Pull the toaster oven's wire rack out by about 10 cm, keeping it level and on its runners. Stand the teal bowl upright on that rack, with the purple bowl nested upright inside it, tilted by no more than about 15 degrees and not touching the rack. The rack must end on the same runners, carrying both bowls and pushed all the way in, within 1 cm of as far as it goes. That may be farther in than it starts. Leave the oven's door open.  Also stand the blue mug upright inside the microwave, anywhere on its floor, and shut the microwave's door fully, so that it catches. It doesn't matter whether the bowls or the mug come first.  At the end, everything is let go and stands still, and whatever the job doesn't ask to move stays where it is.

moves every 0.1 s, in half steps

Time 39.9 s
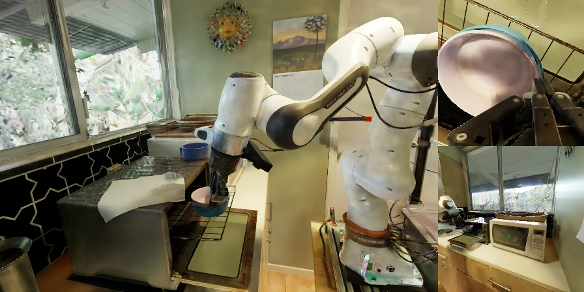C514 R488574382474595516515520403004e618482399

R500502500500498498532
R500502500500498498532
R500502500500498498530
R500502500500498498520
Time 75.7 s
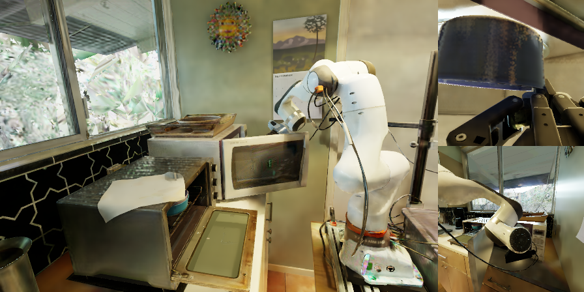C514 R536580533415548479529510405005e602491442

R500500488
R500500488
R498500488
R500498488
R499496490
R499494492
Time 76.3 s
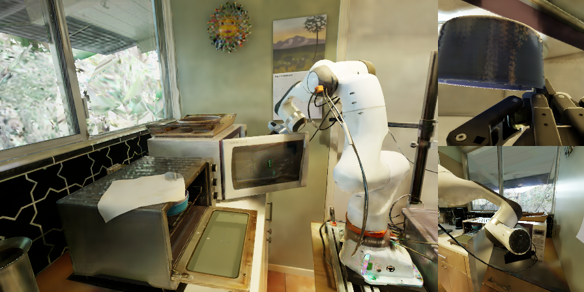C514 R536581532415547478529509405005e602491442

R499492494
R499492494
R499494496
R501496496
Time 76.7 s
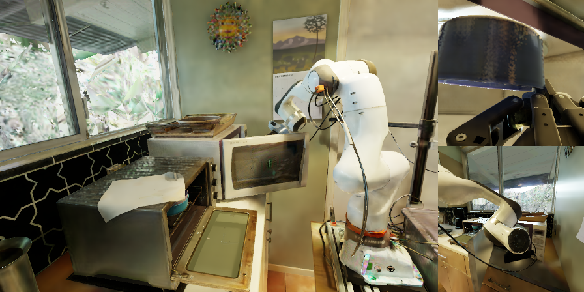C514 R536580531414547478529509405005e602490441

hold
hold
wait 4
R476516498500506500495
R454528495500510500495
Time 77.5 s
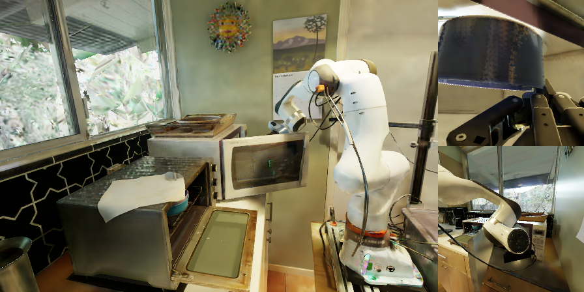C514 R535580531414546479528509405005e602490441

R428540493502514500495
R415546489504514499495
R423540491505512497495
R425534491505508497495
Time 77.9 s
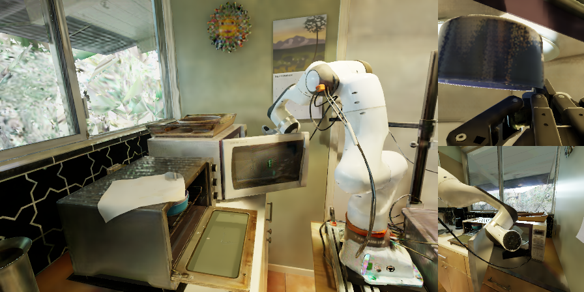C514 R523585528413546483523508403005e599490440

R424528495504506499495
R441520499504504499495
R435522501504504499495
R427526501
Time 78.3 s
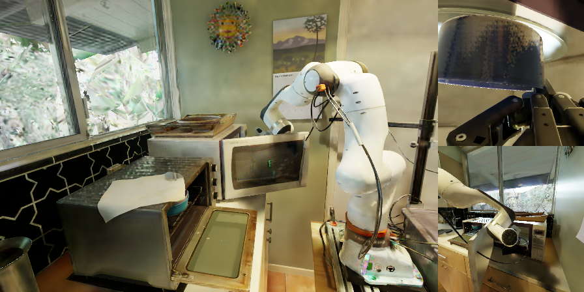C514 R512587526412546485522509403005e596491439

R439526505
R431530504
R422530507
R435524513
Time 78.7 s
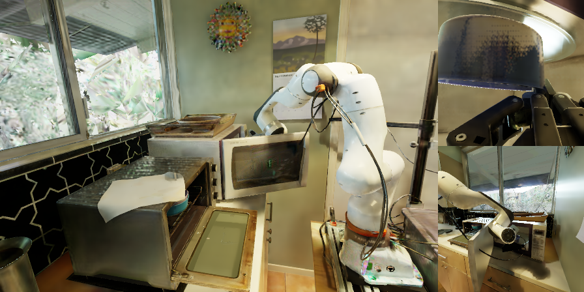C514 R504589523412545485521509403005e594491440

R431528512
R427532513
R439534517
R451538517
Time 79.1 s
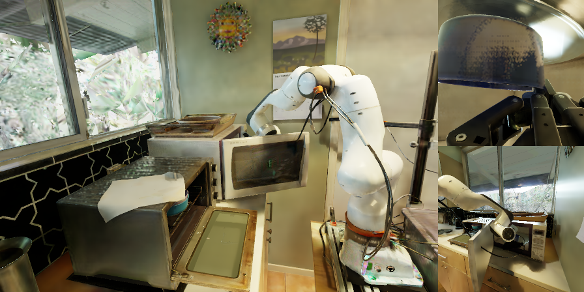C514 R494592522412546485521509403005e590493441

R471532520
R484524524
R490516525
R491512523
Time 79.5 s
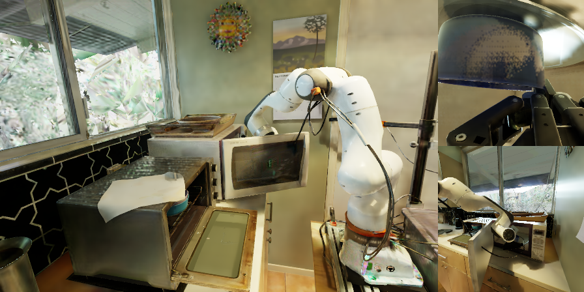C514 R492594522412546485521508403005e588494443

R493510521504502499530
R493512521504502499530
R493512517504500499528
R496516512502500498518
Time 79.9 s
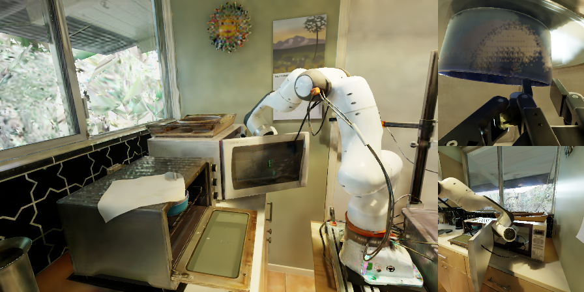C514 R491593524412546486520510403031e588495443

R497516504500500498509
R500512500
R502506498
hold
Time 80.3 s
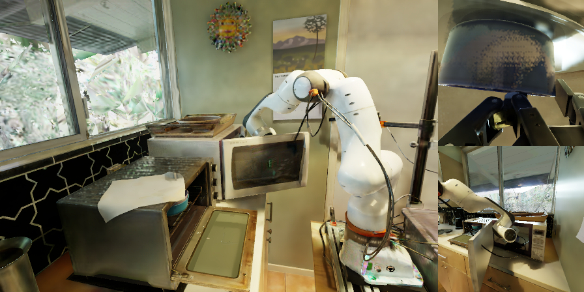C514 R490596524413547486520510403035e587496444

R502496500
R502496500
R502496498
R502498498
R508482499
R514464502
R530446504
R544434502
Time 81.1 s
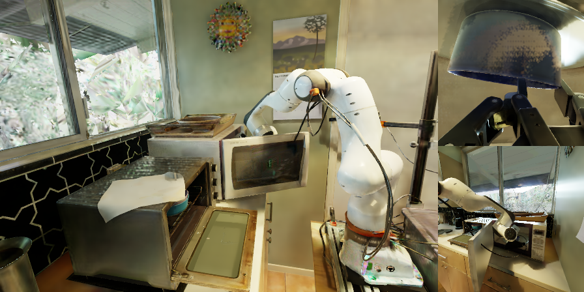C514 R491593526412546488519511403035e588495444

R569438500
R587444497
R602452493494498497500
R583468484492496497500
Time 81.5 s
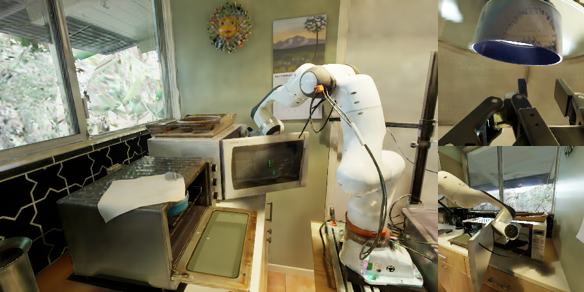C514 R502584531412546489519514403035e593492441

R582470480492496497500
R582470478493496495500
R592466479493498495500
R578468479493498495500
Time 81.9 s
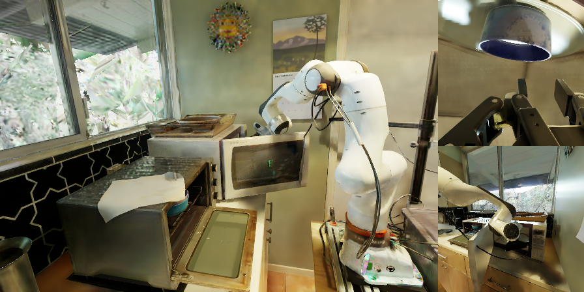C514 R513580532412546489519514403035e598490438

R591446471489504490500
R602426465488508484500
R605394449485518476500
R600370436484526469500
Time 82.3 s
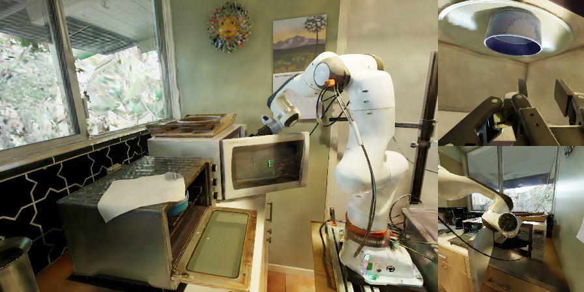C514 R526570532415552492515510402035e604486430

R590358424485532465500
R583358417485536461500
R579364417486538459500
R578370421486540459500
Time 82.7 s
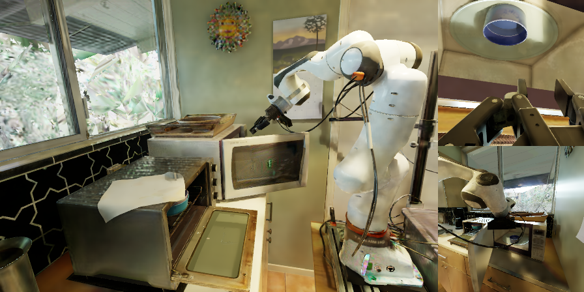C514 R537547524426567502501503400035e612482409

R559416442490530470500
R540462459492520483500
R526504476491512491500
R518524487491508493500
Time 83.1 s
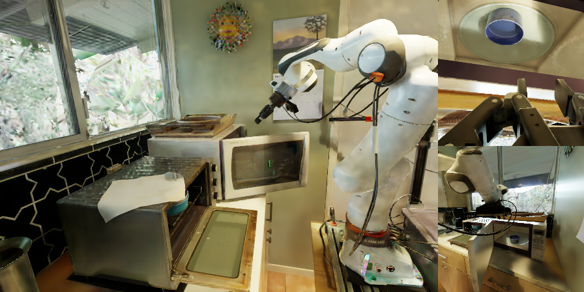C514 R541536519431572508492503400035e616482397

R515526492491506493500
R511520494493504493500
R509510495495504495500
R505504497
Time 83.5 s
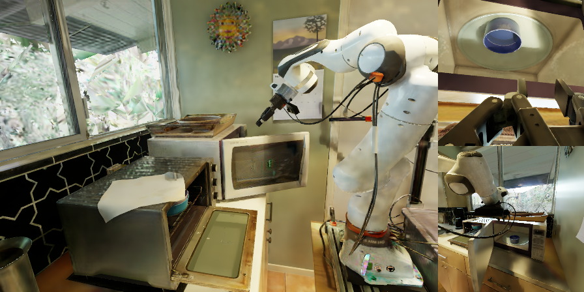C514 R543539518433574507490500401035e616482397

hold
hold
hold
hold
R521498481499508496500
